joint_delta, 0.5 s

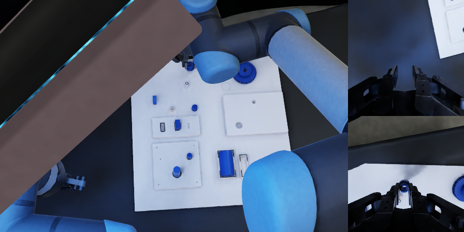R joints -180 -59 95 -126 -90 13, 640 -116 65, 0 0 -100, -22 -97 0, 14. L joints -202 -103 127 -119 -90 5, 407 226 198, 9 -4 -100, -46 -89 0, 27. Camera 186 61 1058, 31 -9 -94, -29 -96 0

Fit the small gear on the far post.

R500505504493500500486 L500500500500500500501
